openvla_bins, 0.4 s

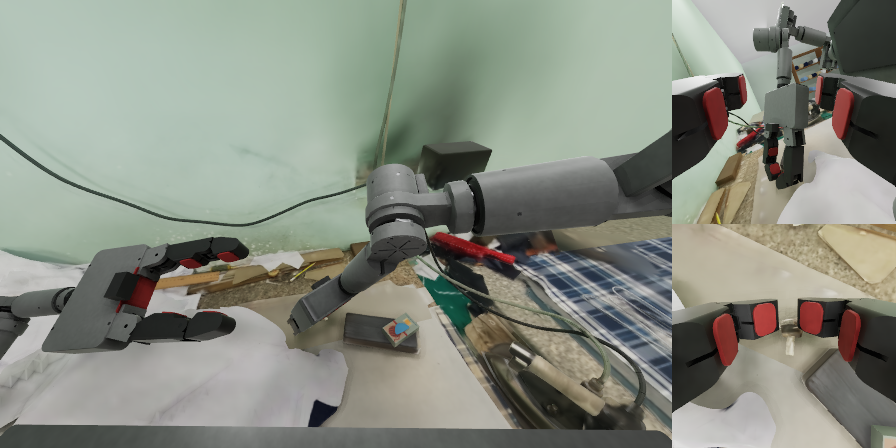R -62 247 627, -29 50 81, 79 -36 51, 3. L -179 98 384, 98 -13 -12, 5 86 -51, 106. Base. Camera 598, 0 -82 -58

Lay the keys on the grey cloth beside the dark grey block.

128 131 130 128 128 128 0 128 128 128 128 128 128 255 128 128 128
